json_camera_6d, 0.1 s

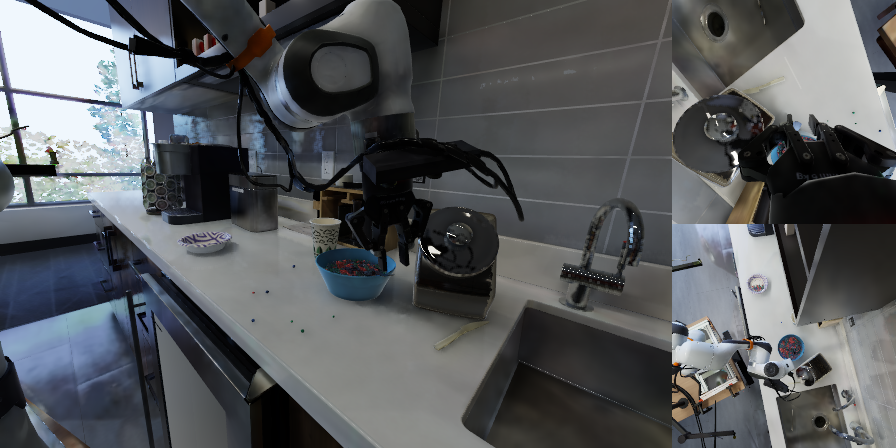R 93 59 440, 14 94 30, -96 21 -21, 35. Camera 433, 3 -97 -23
{"arm": {"position": [0.093, 0.059, 0.440], "rotation": [0.259, 0.255, -0.932, -0.956, 0.206, -0.209], "gripper": 0.035}}

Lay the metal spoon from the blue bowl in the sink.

{"arm": {"position": [0.089, 0.047, 0.455], "rotation": [0.233, 0.293, -0.927, -0.962, 0.210, -0.175], "gripper": 0.035}}
